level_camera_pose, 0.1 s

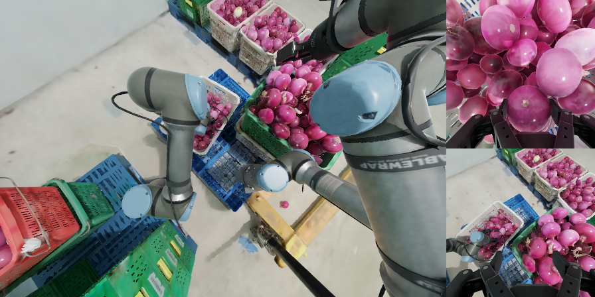R 239 325 356, -9 88 46, 98 0 19, 88. L -69 992 383, 1 100 0, 92 -1 40, 73. Camera 1381, 6 98 20, 100 -7 0
R560581339491588546598500519088 L483748346501600500592499540073

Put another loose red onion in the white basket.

L483749346501600500592499539033
